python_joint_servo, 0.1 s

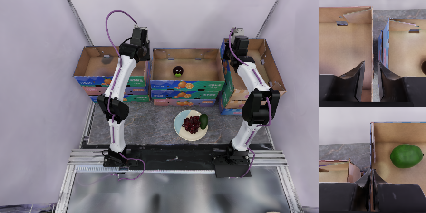R joints -1 107 96 -12 4 1, 560 -324 269, 92 -7 -39, -8 -100 0, 3. L joints -20 119 137 -58 -14 -11, 505 157 313, 77 -3 -64, -5 -100 -1, 25. Camera -180 47 955, 49 3 -87, -1 -100 -5
right.servo_j([-0.023, 1.873, 1.675, -0.211, 0.070, 0.013])
right.gripper.move(0.003)
left.servo_j([-0.352, 2.084, 2.398, -1.020, -0.246, -0.187])
left.gripper.move(0.025)

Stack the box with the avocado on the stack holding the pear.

right.gripper.move(0.000)
